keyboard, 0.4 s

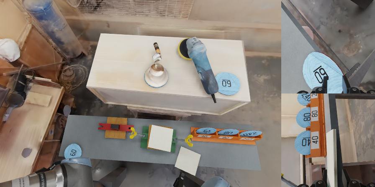R 236 1101 -160, 49 11 87, -6 99 -9, 28. L -552 1059 -90, 41 82 41, -65 57 -50, 28. Camera 1770, -3 94 35, 100 3 0

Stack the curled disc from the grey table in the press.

L> d4 f20 s11 i22 q22 l16
